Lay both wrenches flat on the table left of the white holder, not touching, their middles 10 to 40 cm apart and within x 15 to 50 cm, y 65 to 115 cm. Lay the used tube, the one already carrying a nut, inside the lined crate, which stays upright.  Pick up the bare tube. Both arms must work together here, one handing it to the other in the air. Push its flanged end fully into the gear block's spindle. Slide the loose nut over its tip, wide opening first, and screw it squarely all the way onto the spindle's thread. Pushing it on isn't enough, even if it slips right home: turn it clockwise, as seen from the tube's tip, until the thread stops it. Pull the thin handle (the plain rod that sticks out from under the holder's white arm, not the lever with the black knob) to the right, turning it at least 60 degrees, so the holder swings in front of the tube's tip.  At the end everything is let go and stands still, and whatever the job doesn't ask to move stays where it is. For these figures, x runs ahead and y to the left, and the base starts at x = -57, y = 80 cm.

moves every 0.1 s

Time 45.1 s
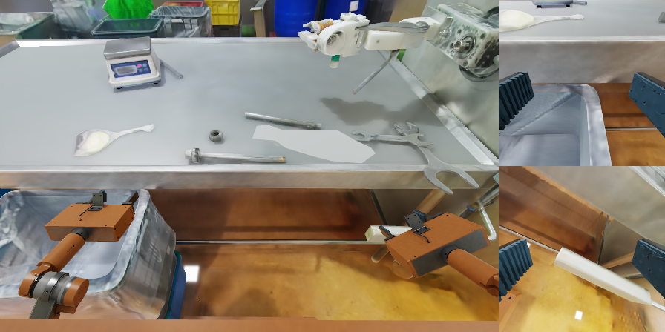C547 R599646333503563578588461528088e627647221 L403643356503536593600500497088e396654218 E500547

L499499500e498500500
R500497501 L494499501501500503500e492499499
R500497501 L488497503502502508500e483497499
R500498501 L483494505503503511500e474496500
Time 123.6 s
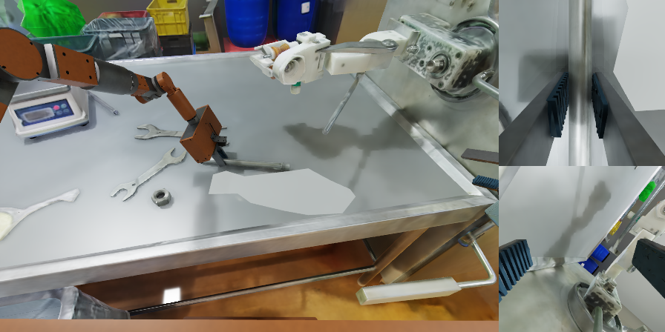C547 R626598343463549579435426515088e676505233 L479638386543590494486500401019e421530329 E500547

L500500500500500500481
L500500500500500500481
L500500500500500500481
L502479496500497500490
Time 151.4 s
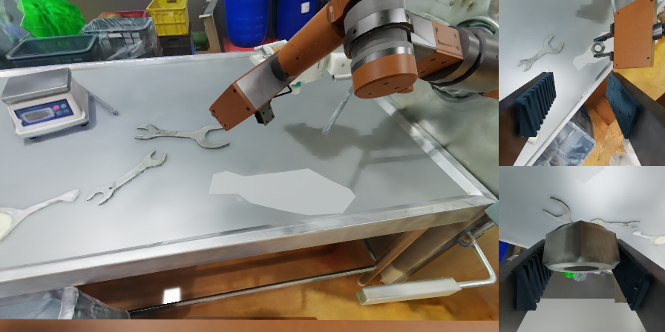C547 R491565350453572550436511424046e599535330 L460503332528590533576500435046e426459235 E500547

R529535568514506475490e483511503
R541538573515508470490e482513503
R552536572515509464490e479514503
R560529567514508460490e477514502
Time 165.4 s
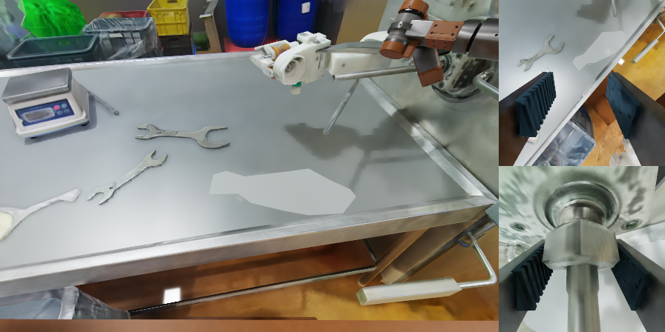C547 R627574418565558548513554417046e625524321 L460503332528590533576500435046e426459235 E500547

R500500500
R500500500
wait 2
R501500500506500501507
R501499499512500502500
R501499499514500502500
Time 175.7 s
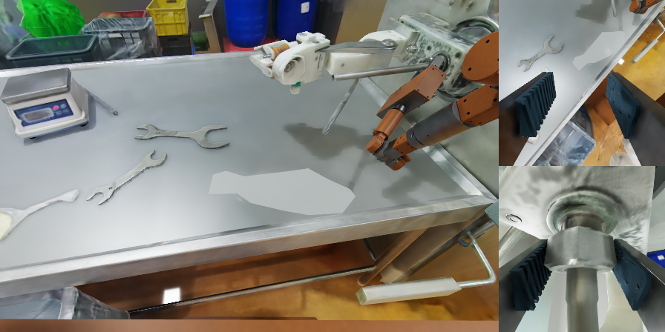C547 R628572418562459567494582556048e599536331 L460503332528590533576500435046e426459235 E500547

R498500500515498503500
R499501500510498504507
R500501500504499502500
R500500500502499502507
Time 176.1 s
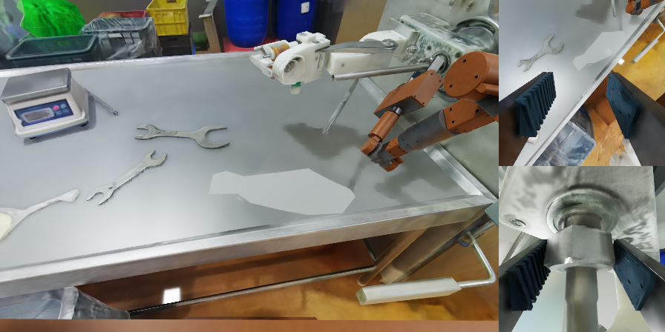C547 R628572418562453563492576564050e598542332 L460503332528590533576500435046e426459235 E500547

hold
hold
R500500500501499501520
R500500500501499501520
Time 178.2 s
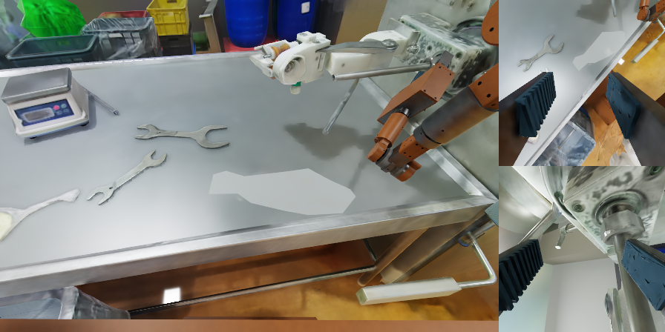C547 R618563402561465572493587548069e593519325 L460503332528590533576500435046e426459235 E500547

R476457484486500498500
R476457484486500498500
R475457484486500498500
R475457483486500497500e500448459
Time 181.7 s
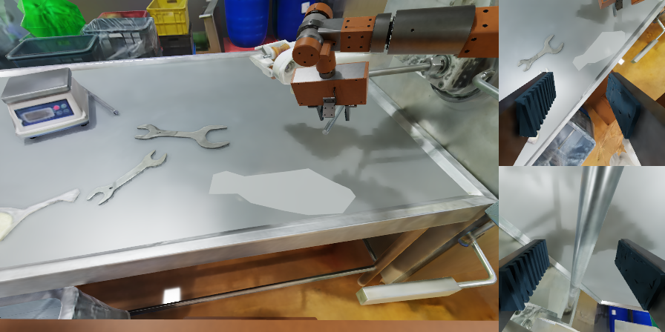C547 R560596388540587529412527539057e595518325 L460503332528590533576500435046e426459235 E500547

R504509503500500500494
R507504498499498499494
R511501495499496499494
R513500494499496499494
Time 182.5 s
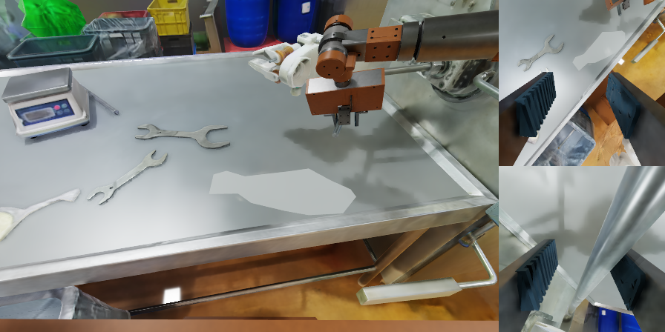C547 R568598384539587531409531528041e605516323 L460503332528590533576500435046e426459235 E500547

R509499496500497499494
R510500497500497499494
R513500496499496498494
R514499496499495498494
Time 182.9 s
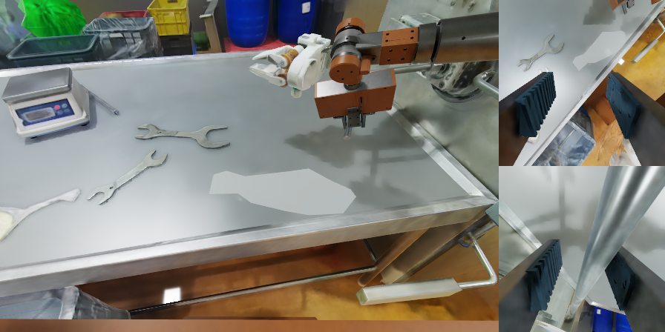C547 R573598383539586532408533523034e609515322 L460503332528590533576500435046e426459235 E500547

R514499496500495498494
R515499496500495498494
R514499496499495498494
R514499496499496498494
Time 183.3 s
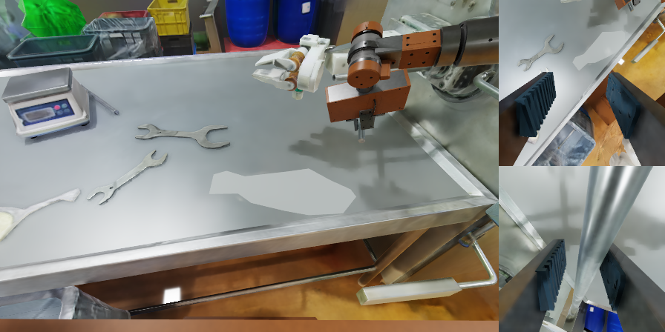C547 R578598381539585535408536516026e615514320 L460503332528590533576500435046e426459235 E500547

R510500498500497499494
R510500499500497499494
R513499498500496498495
R515499498500495498500
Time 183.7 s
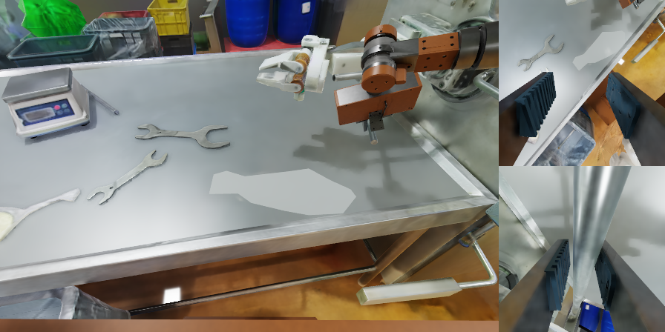C547 R583597380539584537408538510020e620513318 L460503332528590533576500435046e426459235 E500547

R515499498499495498500
R515499498499496498500
R515499499500496498500
R515499499500495498500
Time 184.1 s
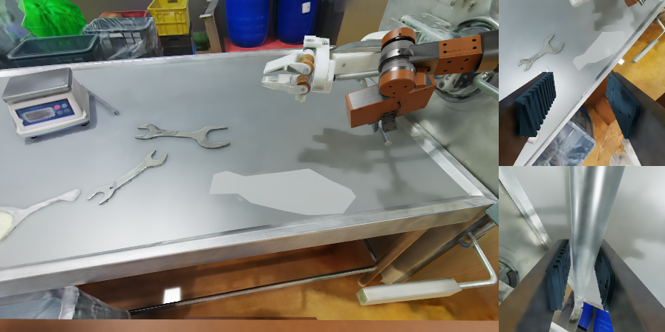C547 R589597380539584539409541503020e626512315 L460503332528590533576500435046e426459235 E500547

R511500499500497499500
R510500500500497499500
R513500500500496498500
R515499500500496498500
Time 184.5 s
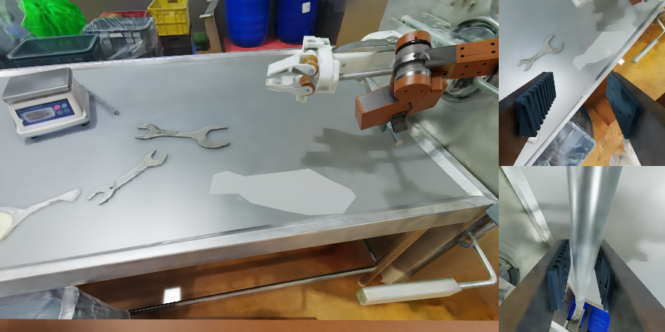C547 R594597380538583541410543498019e630512313 L460503332528590533576500435046e426459235 E500547

R515499501500495498500
R515499501500495498500
R515499500499496498500
R515500500499496498500
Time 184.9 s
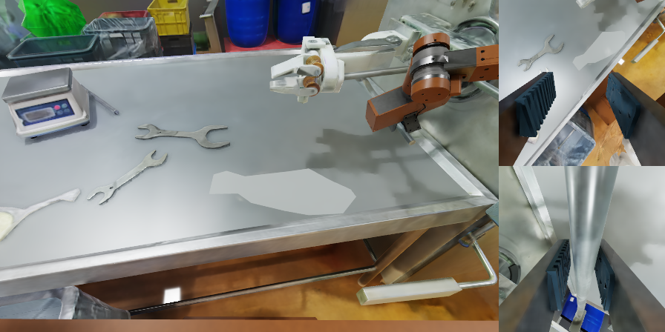C547 R600596380537582543411545491019e636512310 L460503332528590533576500435046e426459235 E500547

R510500501500497499500
R510499502500497499500
R513499503500495498500
R515500503500495498500
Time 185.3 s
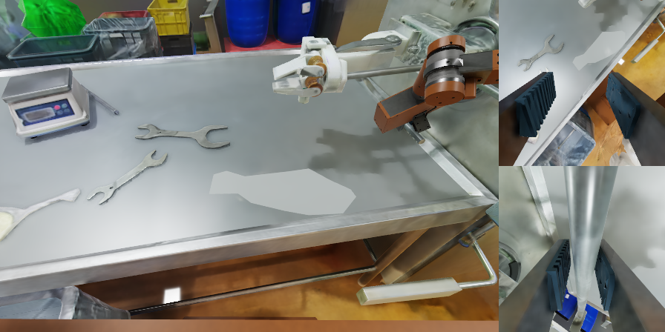C547 R604596381537581545413547486019e639512308 L460503332528590533576500435046e426459235 E500547

R515500502500496498500
R515499502501496498500
R514499503500495498500
R515499503500495498500
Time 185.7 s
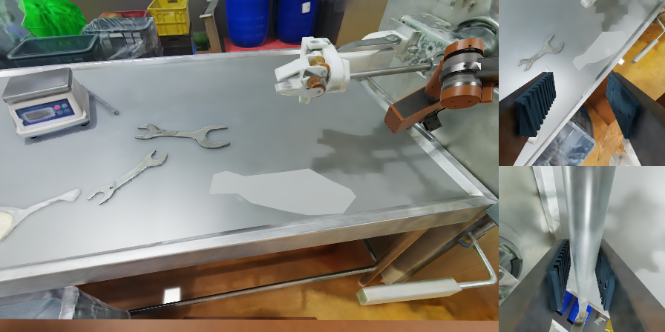C547 R610596382535580549416550479019e645512304 L460503332528590533576500435046e426459235 E500547

R510500502500497499500
R510500503500498499500
R512499505501496498500
R514499505501495498500
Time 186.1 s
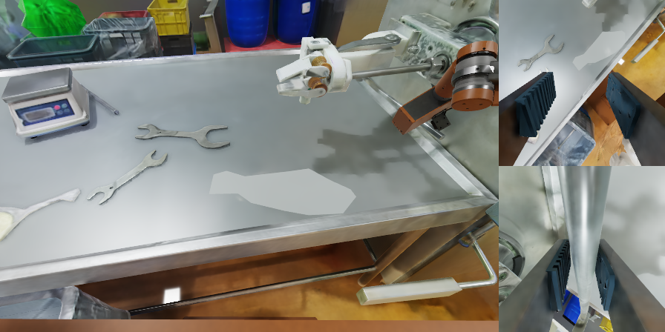C547 R615596384534579551418552475019e649513301 L460503332528590533576500435046e426459235 E500547

R514500505500496498500
R514500505500496498500
R514499505500495498500
R515499505500496498500
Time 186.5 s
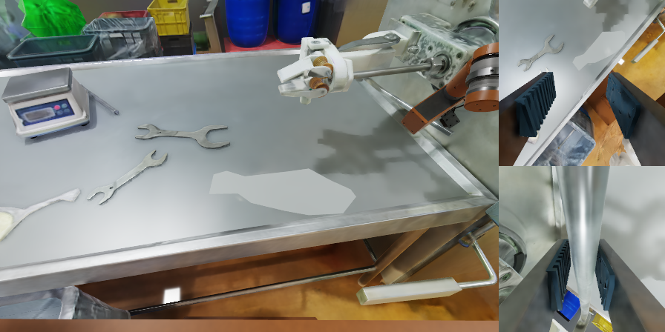C547 R620596386533578554422554469019e653514298 L460503332528590533576500435046e426459235 E500547

R510499504501498499500
R509500505501497499500
R511500507500495498500
R513499507500496498500
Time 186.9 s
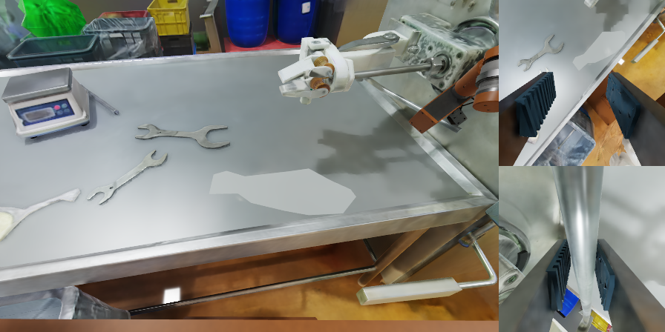C547 R625595388532577556425557465019e656515296 L460503332528590533576500435046e426459235 E500547

R513499507501496499500
R513499507501495499500
R513499507500496498500
R513499508500496498500
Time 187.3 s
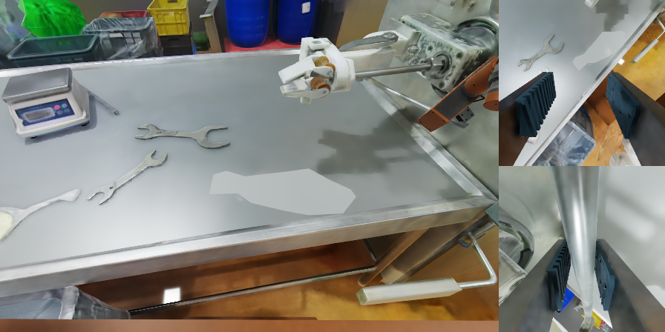C547 R629595391530576558429558461019e658516293 L460503332528590533576500435046e426459235 E500547

R509500505501497499500
R505500502501499500530
R501500500500500500530
R500500500500500500521
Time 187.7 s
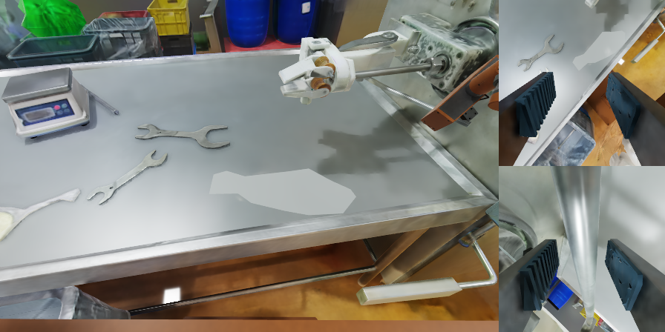C547 R632595392529575560430559459045e660517292 L460503332528590533576500435046e426459235 E500547

R500500500500500500509
hold
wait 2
R496485492500500500510
R492470484500500500510
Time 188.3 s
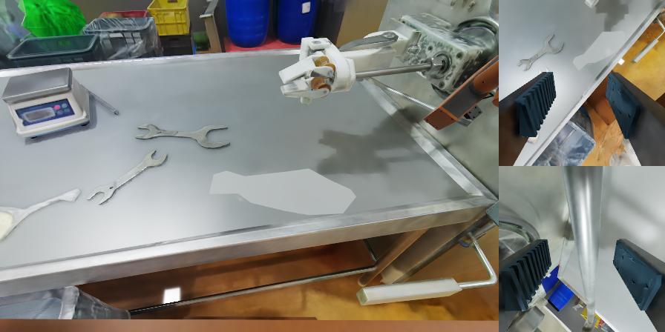C547 R632591390529575559430559460057e660515291 L460503332528590533576500435046e426459235 E500547

R490462483501500500515
R491463483500500500510
R495478491500499500504
R498493499
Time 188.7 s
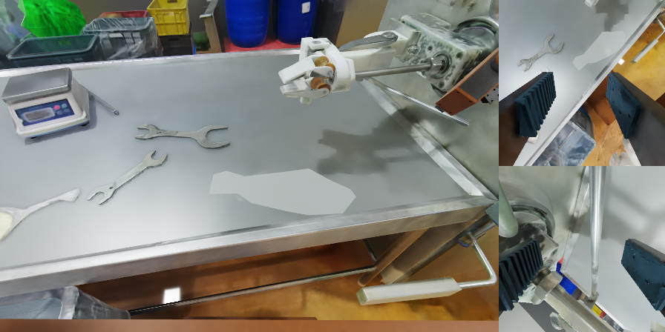C547 R628578385529575560430559460069e660509286 L460503332528590533576500435046e426459235 E500547

hold
hold
hold
hold
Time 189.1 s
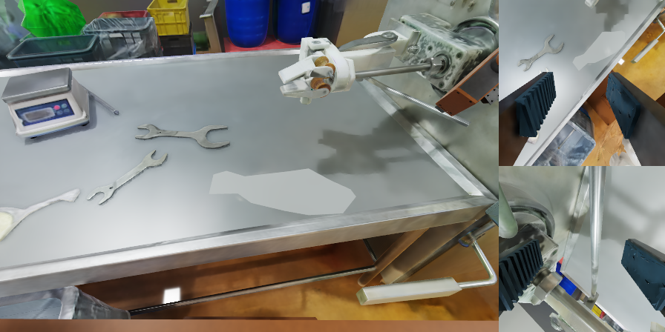C547 R628578385529575560430559460069e660509286 L460503332528590533576500435046e426459235 E500547

hold
hold
hold
hold
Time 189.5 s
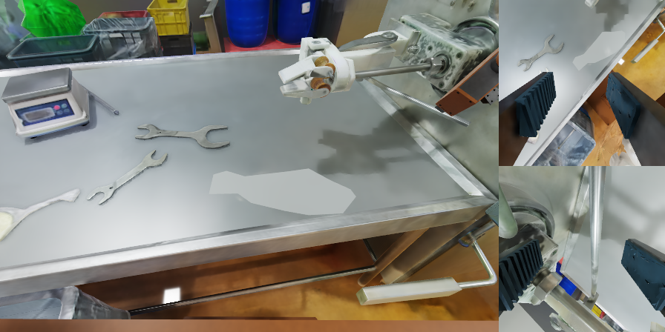C547 R628578385529575560430559460069e660509286 L460503332528590533576500435046e426459235 E500547

hold
hold
hold
hold
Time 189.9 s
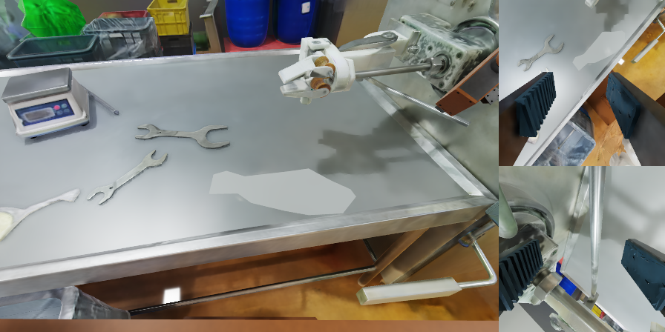C547 R628578385529575560430559460069e660509286 L460503332528590533576500435046e426459235 E500547

done
